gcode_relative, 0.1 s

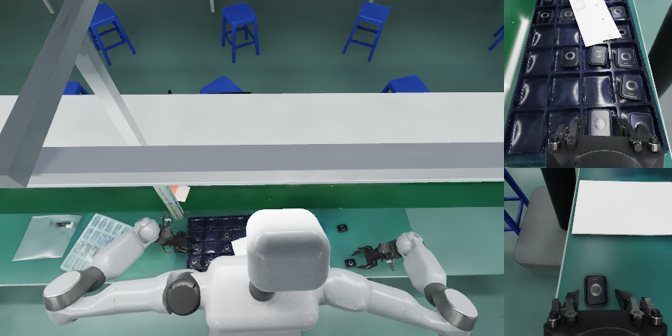R 166 -484 40, -5 45 -89, 99 11 0, 56. L 243 277 105, -1 -58 -82, -100 2 0, 44. Camera -95 41 1456, 49 -3 -87, -3 -100 1

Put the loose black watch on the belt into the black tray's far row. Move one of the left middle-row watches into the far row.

T1 G91 G1 X-0.2 Y1.7 Z-5.1 A0.0 B0.0 C0.0 S55.5
T2 G91 G1 X0.7 Y-0.4 Z-2.7 A0.0 B0.0 C0.0 S42.9
